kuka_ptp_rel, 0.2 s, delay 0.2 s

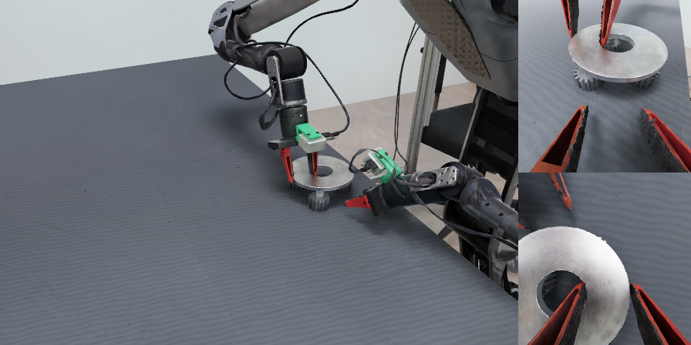R joints 8 146 -44 -39 -75 12, 258 -66 57, 1 37 -93, 100 0 1, 44. L joints 27 133 -43 102 36 -37, 177 32 31, 31 -81 -50, -93 -36 0, 60. Camera 810 889 685, -38 -78 -49, -90 43 0

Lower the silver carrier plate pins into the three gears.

R: PTP_REL {A1 -0.02, A2 -0.04, A3 0.19, A4 -0.23, A5 -0.18, A6 0.10}
R: GRIP(25.5)
L: GRIP(60.2)
